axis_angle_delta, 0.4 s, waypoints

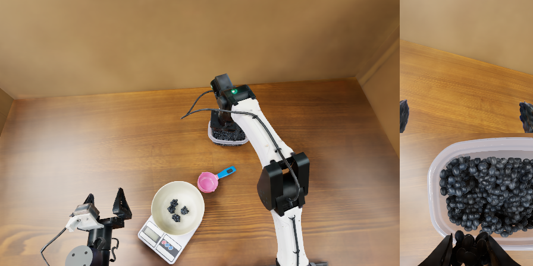R 480 -106 126, 19 5 -98, -14 -99 -8, 21. L 246 258 195, 100 3 -8, 5 -97 25, 88. Camera 71 -4 865, 47 -2 -88, -7 -100 -1

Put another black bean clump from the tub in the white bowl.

right position: -12.8 9.0 2.8; rotation: -0.28 0.93 0.24 6.5; gripper: 2.1
left position: 0.0 0.0 0.0; rotation: -0.01 -0.89 -0.46 0.1
